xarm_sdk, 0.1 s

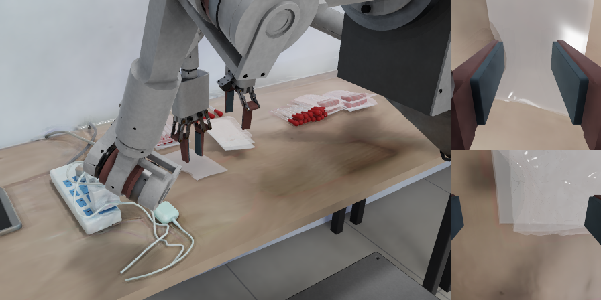R 449 72 80, 10 0 -100, 99 -7 10, 77. L 426 210 41, 0 1 -100, 22 -98 -1, 33. Camera -372 612 569, 74 -45 -50, -53 -85 -1
right.set_servo_cartesian([448.7, 71.6, 80.5, 174.4, -0.1, 86.3])
right.set_gripper_position(833)
left.set_servo_cartesian([426.1, 210.1, 41.4, -179.4, -0.2, 12.5])
left.set_gripper_position(358)

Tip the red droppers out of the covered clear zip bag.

right.set_servo_cartesian([448.5, 71.1, 80.3, 174.5, -0.1, 86.2])
right.set_gripper_position(850)
left.set_servo_cartesian([426.3, 209.9, 41.7, -179.4, -0.2, 12.5])
left.set_gripper_position(372)
